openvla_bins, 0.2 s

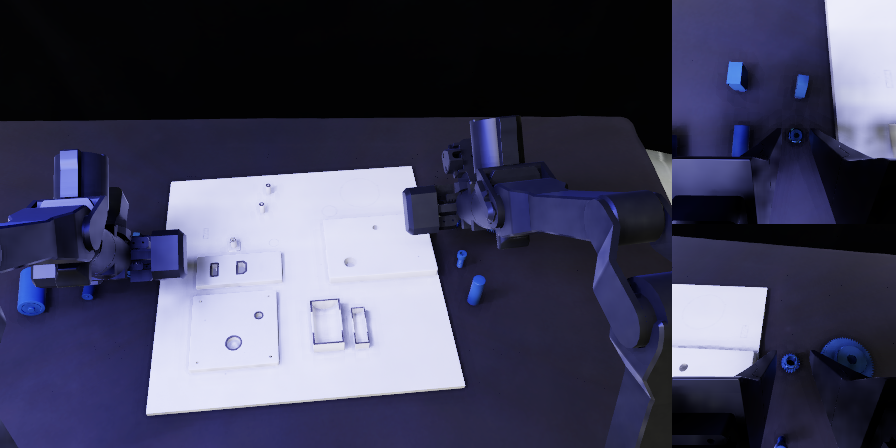R 176 -28 894, -10 -5 99, 99 -11 9, 31. L -286 58 858, -4 19 98, 100 -6 5, 26. Camera 713, 0 -65 -76

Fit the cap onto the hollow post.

128 128 128 128 128 128 92 128 129 129 128 128 128 74
